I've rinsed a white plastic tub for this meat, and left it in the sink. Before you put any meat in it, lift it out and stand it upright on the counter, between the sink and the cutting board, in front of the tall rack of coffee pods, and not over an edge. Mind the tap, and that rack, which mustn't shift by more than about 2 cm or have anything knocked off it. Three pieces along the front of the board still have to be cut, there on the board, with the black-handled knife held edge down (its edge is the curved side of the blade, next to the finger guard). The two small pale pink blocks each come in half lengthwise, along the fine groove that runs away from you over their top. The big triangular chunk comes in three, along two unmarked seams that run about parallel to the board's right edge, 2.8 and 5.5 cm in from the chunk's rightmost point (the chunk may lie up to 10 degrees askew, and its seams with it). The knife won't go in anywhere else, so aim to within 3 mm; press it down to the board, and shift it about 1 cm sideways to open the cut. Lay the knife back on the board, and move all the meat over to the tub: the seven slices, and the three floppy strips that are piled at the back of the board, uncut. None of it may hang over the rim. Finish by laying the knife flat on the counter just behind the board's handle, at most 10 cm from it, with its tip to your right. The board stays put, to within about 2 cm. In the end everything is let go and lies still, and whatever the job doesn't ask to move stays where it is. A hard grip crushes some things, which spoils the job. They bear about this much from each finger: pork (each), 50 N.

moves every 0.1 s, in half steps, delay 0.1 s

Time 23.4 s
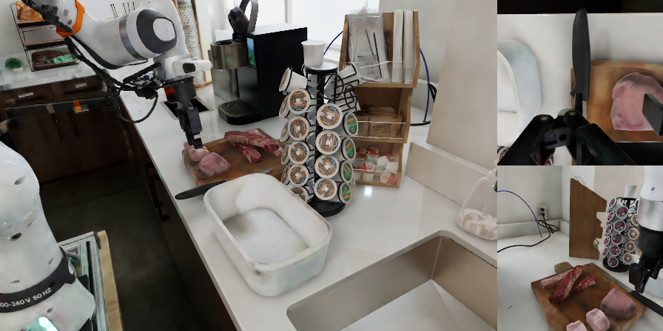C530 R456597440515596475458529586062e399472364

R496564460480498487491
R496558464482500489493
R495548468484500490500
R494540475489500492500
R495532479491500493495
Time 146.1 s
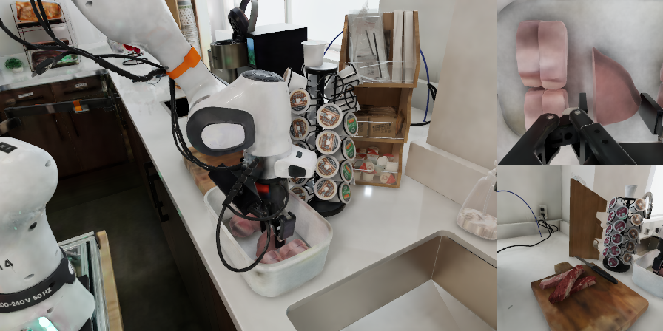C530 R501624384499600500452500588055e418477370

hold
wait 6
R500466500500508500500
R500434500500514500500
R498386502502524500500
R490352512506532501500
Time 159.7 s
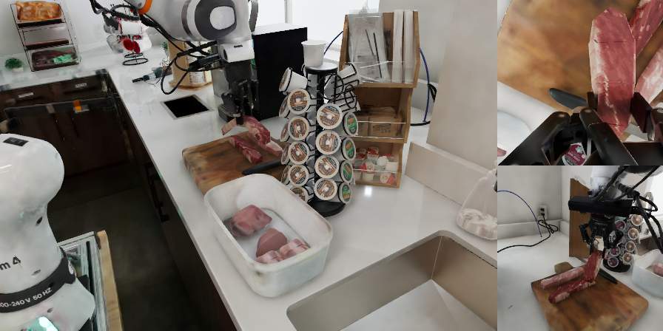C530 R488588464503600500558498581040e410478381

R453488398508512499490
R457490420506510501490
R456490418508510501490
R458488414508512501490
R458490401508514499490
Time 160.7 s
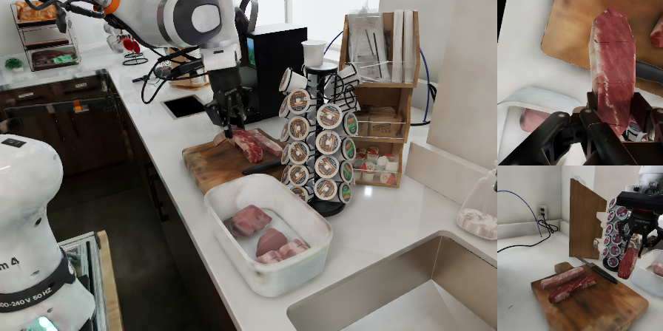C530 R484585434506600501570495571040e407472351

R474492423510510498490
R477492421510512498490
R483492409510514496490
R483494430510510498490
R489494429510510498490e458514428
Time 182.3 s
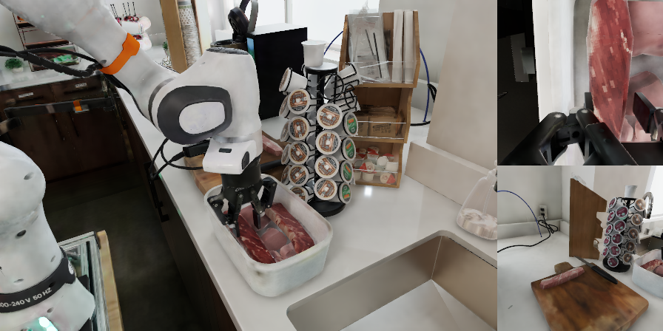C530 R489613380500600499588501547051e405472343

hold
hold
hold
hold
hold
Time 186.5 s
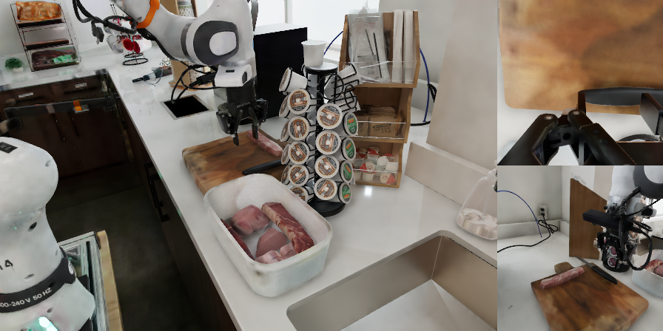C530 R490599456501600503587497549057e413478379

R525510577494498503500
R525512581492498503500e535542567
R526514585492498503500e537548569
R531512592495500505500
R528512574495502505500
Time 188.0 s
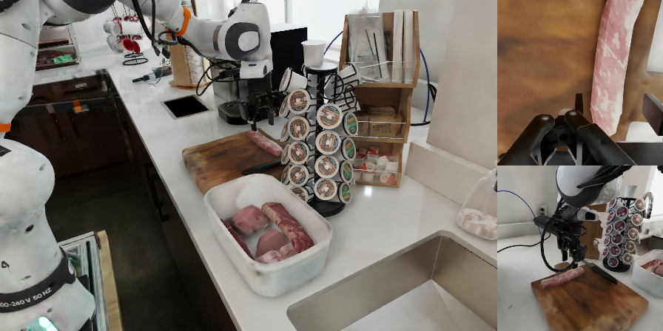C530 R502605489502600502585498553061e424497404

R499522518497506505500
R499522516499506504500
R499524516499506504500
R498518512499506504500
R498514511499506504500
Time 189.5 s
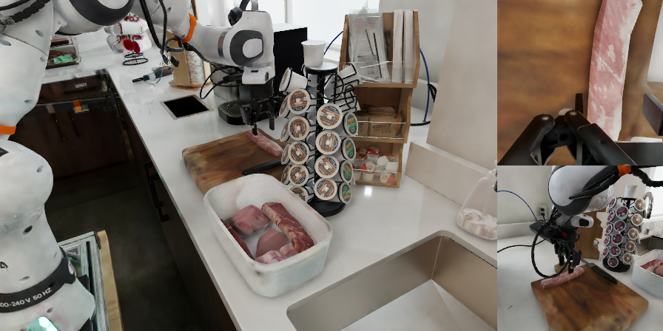C530 R502610492499600501587500550061e427502407

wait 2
R499504504500502498500
R496510511500504498500
R496522511
R497532509
R501538506
R505542507
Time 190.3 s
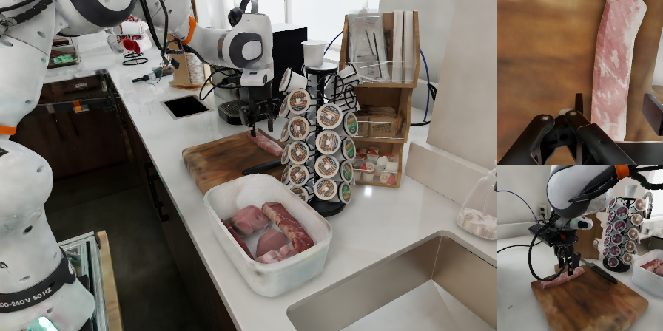C530 R501613492499600500587501549061e427503408

R508542509
R506540509
R506528509
R506516509
R506506509
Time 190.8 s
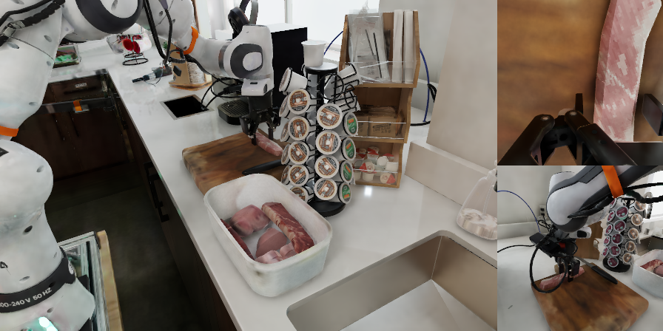C530 R501620492499600499587501549061e428505410

R504500510
R503500508504500499460
R501502504502500500460
R500502500500500500460
R500502500500500500460
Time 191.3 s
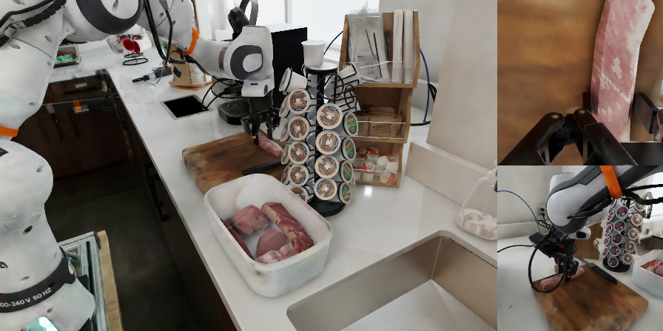C530 R501620493500600501588500548040e428506410

R500502498500500500460
R500502498500500500460
R500502498500500500460
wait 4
R500476498
R500450498
R497410496
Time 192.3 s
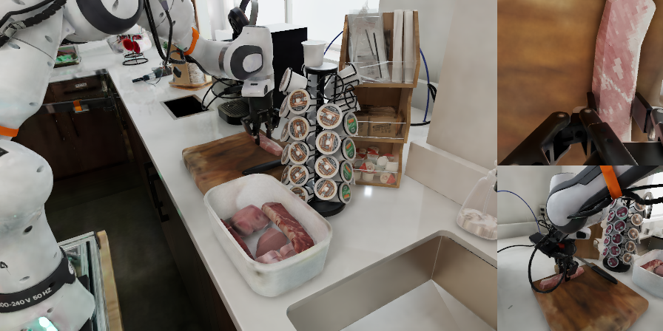C530 R502619493500600501588500548040e427505410

R495374493
R481352473
R472346452
R466366441
R463390431494498501490
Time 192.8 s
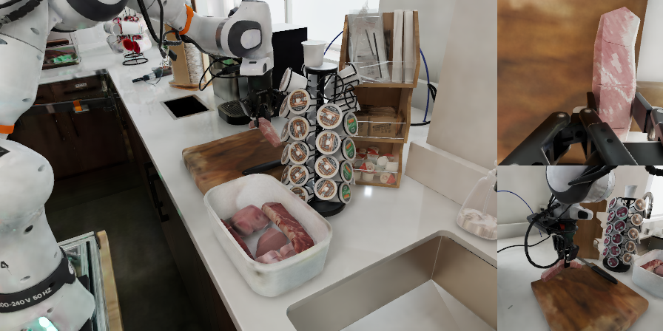C530 R501599493500600503588498548040e425498405

R466428441494498501490
R474458452492500499490
R480478463494500499490
R485486470494500499490
R490484475494500499490
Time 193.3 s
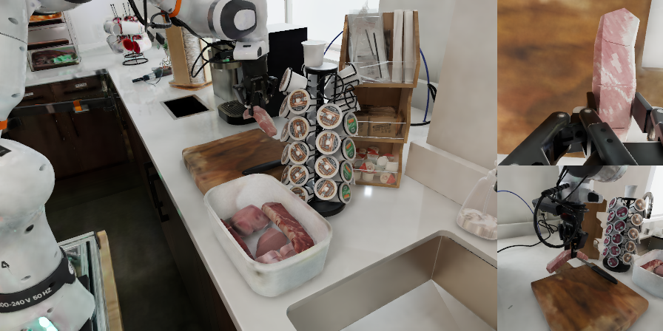C530 R498593488499600503587500548040e421492399

R493480479
R493478483
R494482487
R494488491
R497496494
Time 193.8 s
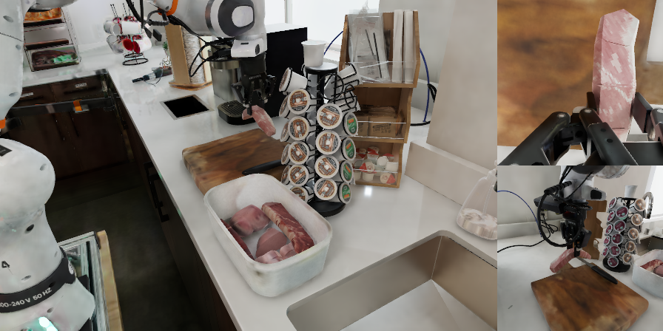C530 R497590486500600501587500549040e421490398

hold
R502506502
R503506504
R503504506
R503504506
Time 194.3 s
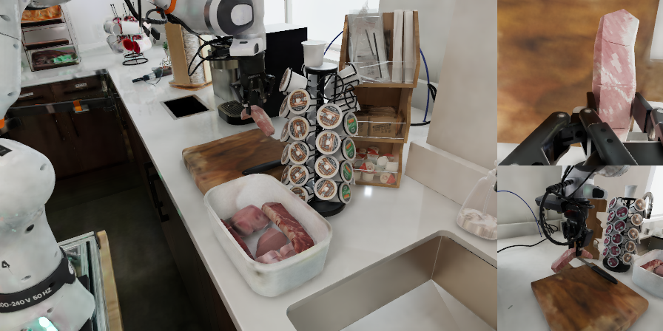C530 R496590485499600500587500548040e420489397

R505502505
R505502505
R505502505
R505502505
R496500476
R487494447
R486494450
R475486431
R467480418
R458478405
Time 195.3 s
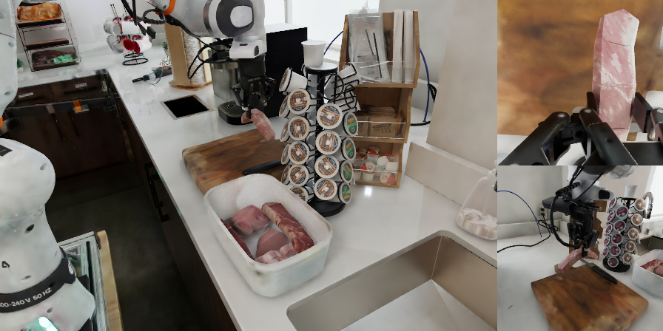C530 R496590477500600498588501547040e419486393

R461480421
R458480418506498499490
R458482414506496499490
R456482404506496499490
R461486423506498499490
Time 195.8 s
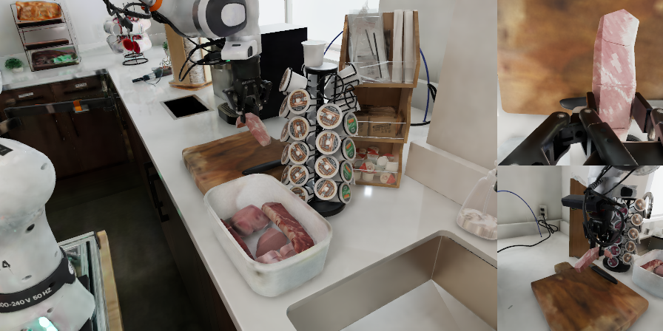C530 R492588463500600498588501547040e415480382

R461484421506498499490
R462482417506496499490
R463482407506496499490
R468484426506498499490
R469484422508498499490
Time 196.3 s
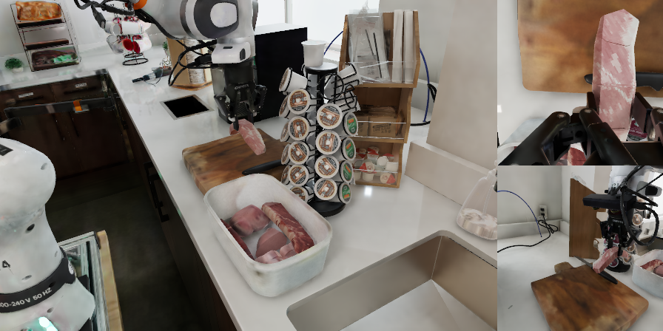C530 R488587448499600497588502547040e411475370

R472484415508498499490
R474484403506498499490
R477484423506498499490
R481484422508496499490
R485484417508496499490
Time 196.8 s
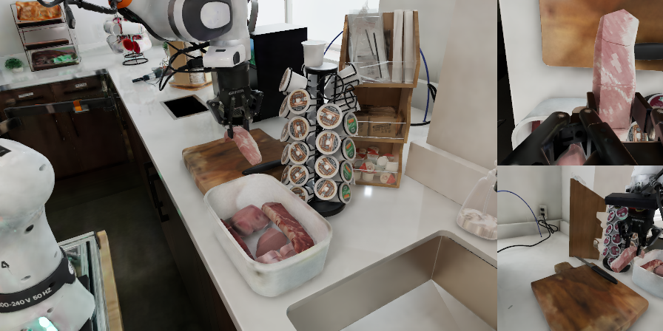C530 R486585436499600497589502546040e407472359

R487486407508496499490
R488486425508494499490
R494486422508494499490
R499486419508492499490
R504488408506492499490
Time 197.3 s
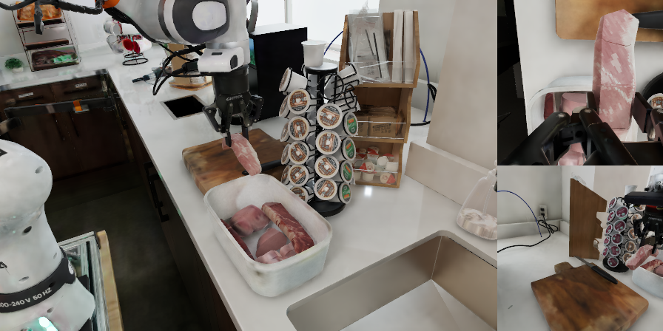C530 R486584420499600498589502545040e403472348

R501490429506494499490
R507490428506494499490
R514490425506494499490
R523492415504492499490
R518492432504492499490
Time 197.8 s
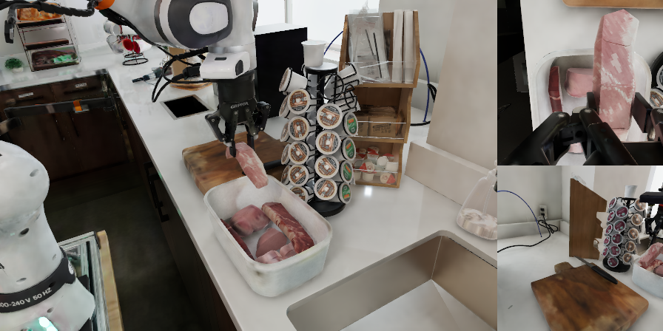C530 R490584406500600499589501545040e400472341

R517492430504492499490
R521492428504492499490
R525494419504494499490e479502481
R518494436504494499490e479502485
R515518445504494499490
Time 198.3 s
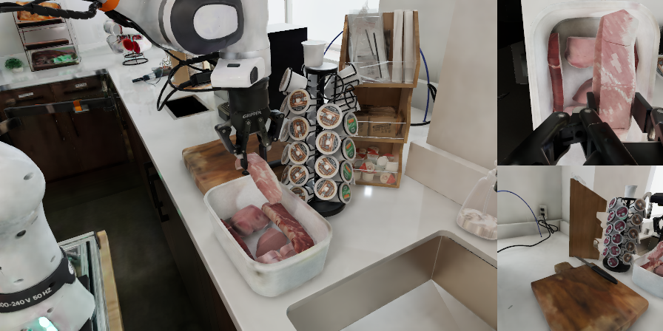C530 R496584394500600499589501545040e399472339

R513542455504492499490
R514560461504492499490
R512580472504494499490
R508586485504494499490
R505574495504494499490
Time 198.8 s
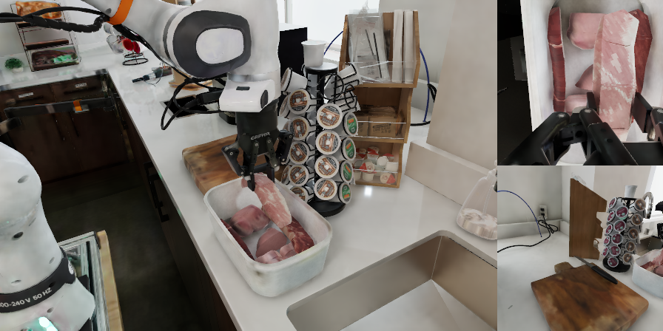C530 R498592385499600499589501545040e401472340

R503566504504494499490
R503554506506494499490
R503546508506496499490
R501534508506496499490
R501528508506496499490
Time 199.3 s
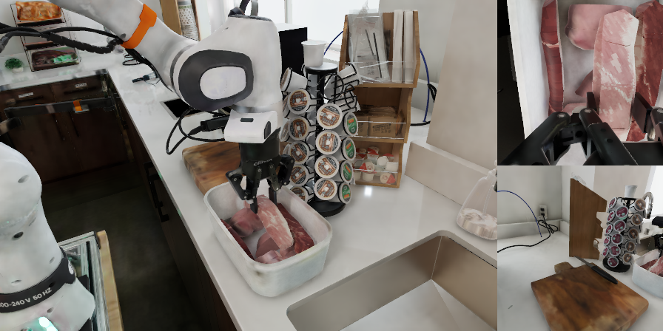C530 R499604384499600498589502546040e406472347

R501524508506494499490
R499522508506494499490
R499522508506496499490
R499522508506496499490
R499522506508496499490
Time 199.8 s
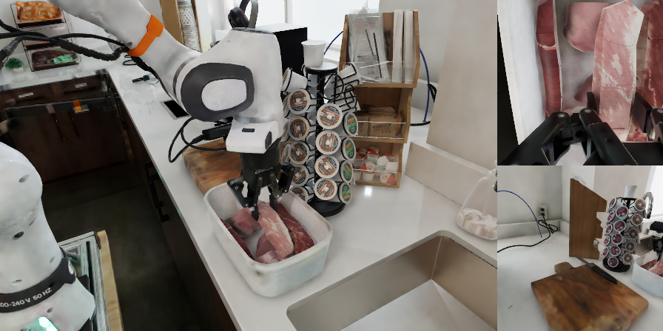C530 R499608385499600498589502546040e409472350

R499518506506496499490
R499512504506496499490
R499506506506496499490
R499504506506496499514
R499502506508496499511
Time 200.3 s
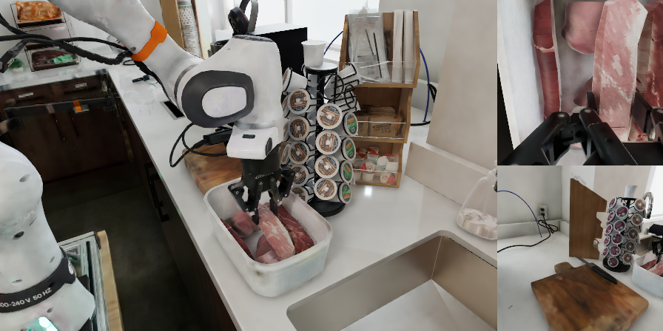C530 R499610385499600498589502546040e410473352

R499502506508494499511
R499502504506496499505
R496502503
R494502503
R494500503
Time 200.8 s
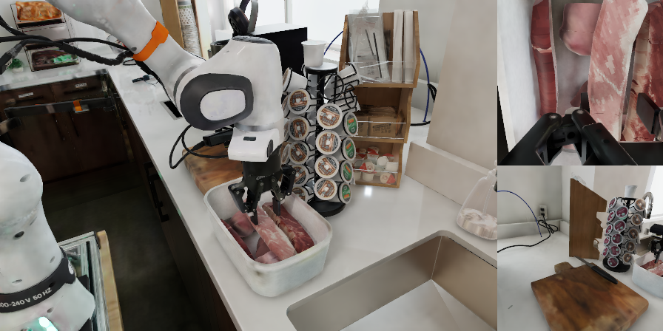C530 R499610385500600500588500547051e410473352

hold
hold
hold
hold
hold
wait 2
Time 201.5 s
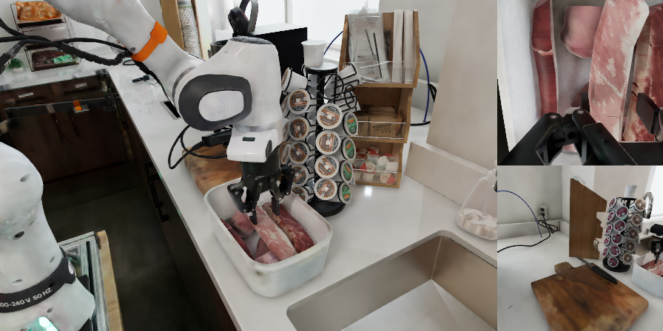C530 R499610386500600501588499548051e410473351

hold
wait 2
R502468498
R502438498
R491410518496490501500
R482392537494480501500
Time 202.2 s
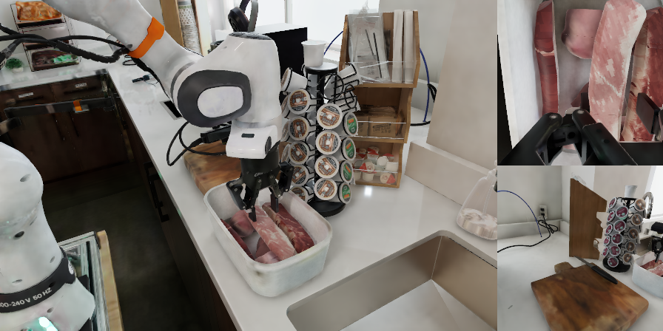C530 R498606386500600502587500549051e407472348

R469414560494470501500
R461444573492464499500
R469476558490468500500
R469494560488464500500
R469502562488460502500
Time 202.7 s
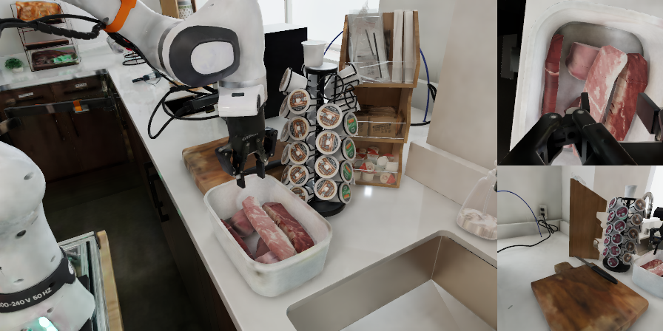C530 R492595399500600501576499565051e402472342

R477502548488466502500
R474504555488462502500
R475504561486460500500
R484502551488466500500
R483504559486462500500
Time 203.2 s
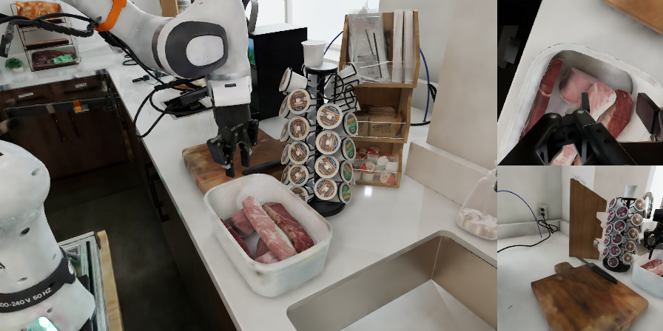C530 R484595411499600499559501581051e403472345

R484504567486456500500
R488508577484450501500
R491510584484448503500
R501516585484448503500
R509520584484448503500
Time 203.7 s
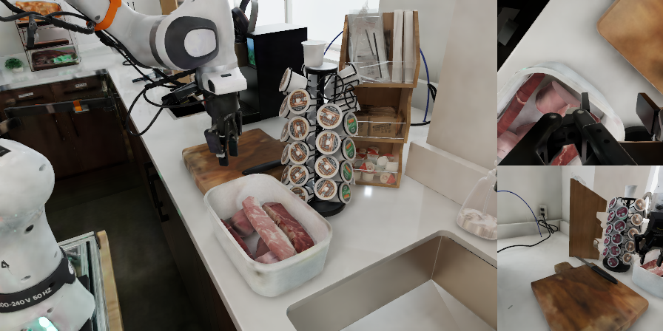C530 R479595423501600496536504593051e404472350

R521524582484448503500
R529526580484446503500
R541530579484446503500
R549534575484446503500
R560540571484446503500
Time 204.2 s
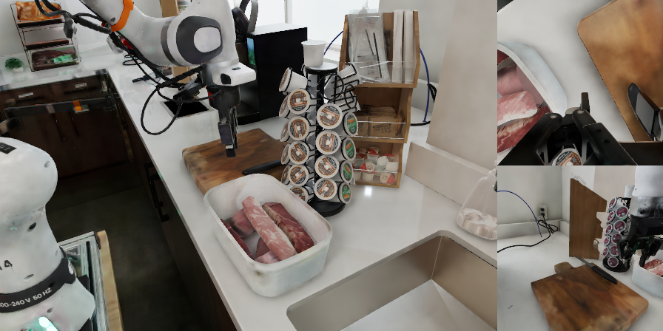C530 R482597437503600491499509600051e409474365

R568544570486448502500
R555538554488462502500
R556538548488468502500
R553536540490470502500
R552534536492472503500
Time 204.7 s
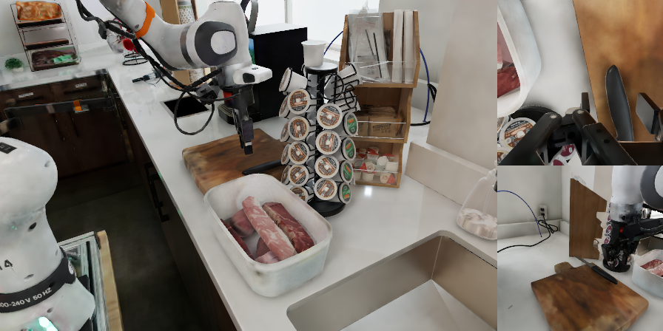C530 R491602446506599487474514596051e413478378

R548532533492476503500
R539528526492482503500
R532528525494484501500
R526526524494486503500
R524526523494488503500
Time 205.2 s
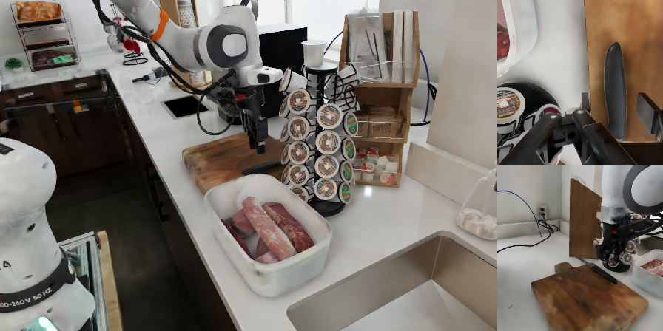C530 R497604448507599486463515592051e416481384

R524524521494488503500
R524526521494488503500
R522526521494488503500
R517524518494492503500
R513524516496494503500
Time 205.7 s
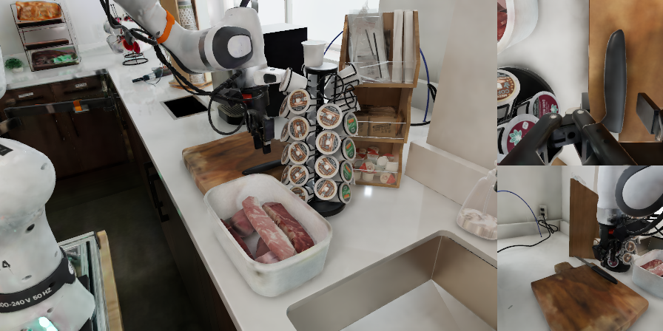C530 R500605450508599486458516589051e418482387

R508522513496496503500
R504520512
R504518512
R504518512
R504516510
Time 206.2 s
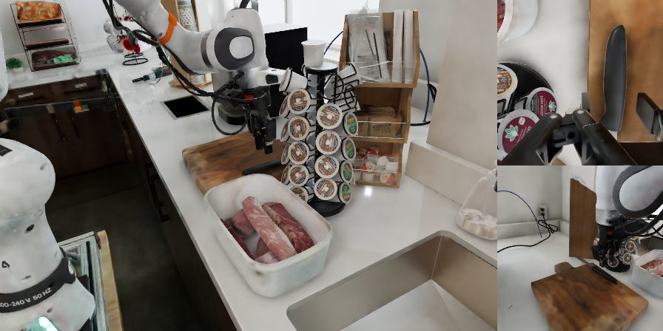C530 R501606451508599486457516589051e418483388

R503514506
R502508502
hold
R498496498
R498494498
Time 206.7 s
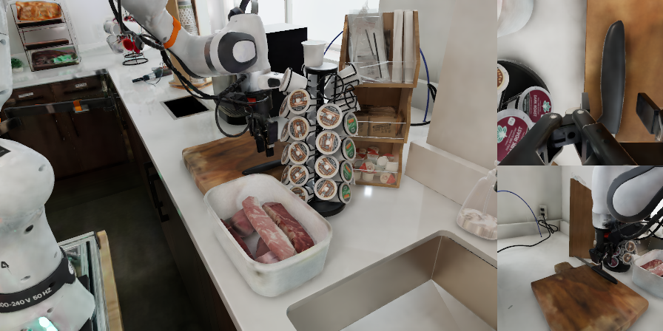C530 R502608452507598484456517588051e420485390

R496494499
R496496499
R496496499
R496496499
R496496499
R496496499
R495496497
R495498497
R495500497
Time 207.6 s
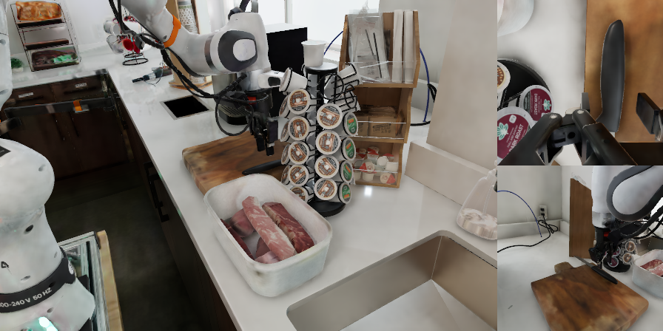C530 R502607452507599484456517588051e420485390

R497502496
R497502496
R498502498
hold
hold
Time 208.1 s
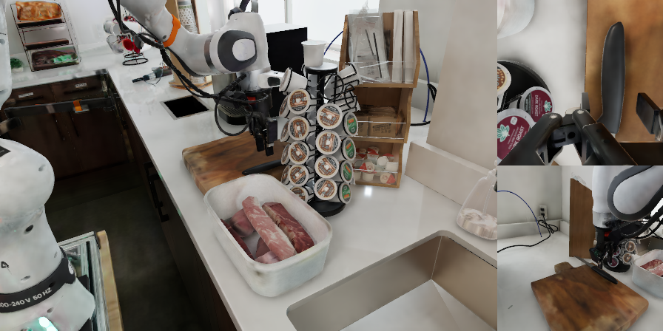C530 R501608452507599484456517588051e420485390

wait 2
R502522500500500500495
R502546500500498500495
R504560499
R509570503
R511560504
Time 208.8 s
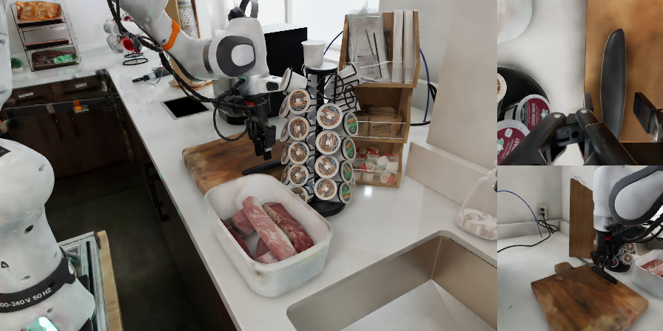C530 R500611451506599484456517588045e420485390

R515546506
R515532508
R515524508
R515518508
R513514508
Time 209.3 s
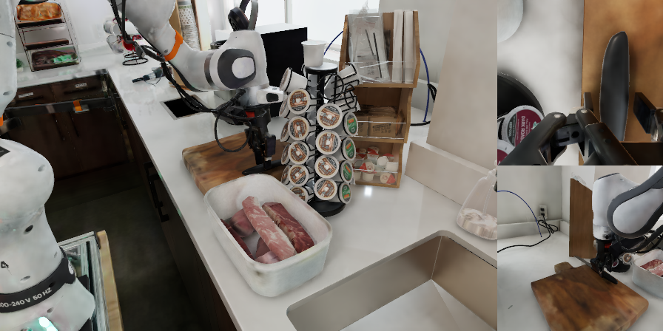C530 R500617451506598484456517588045e421487393

R513514508502500498460
R513514508502500498460
R513512506500500498460
R511510504500500500467
R509508503500500500471
